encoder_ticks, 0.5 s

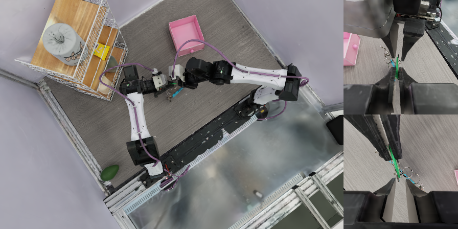R joints 41 84 69 -33 -10 -10, 276 -35 170, 39 57 -73, 82 -57 -1, 21. L joints -22 111 95 -65 76 79, 295 13 205, -34 -91 -24, -94 35 2, 3. Camera 90 154 1181, 9 -6 -99, -58 -81 0
2514,3004,2837,1678,1937,1936,21,1794,3307,3126,1314,2912,2949,3

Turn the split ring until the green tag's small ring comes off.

2459,2892,2632,1933,1807,1894,23,1792,3302,3118,1337,2906,2926,0
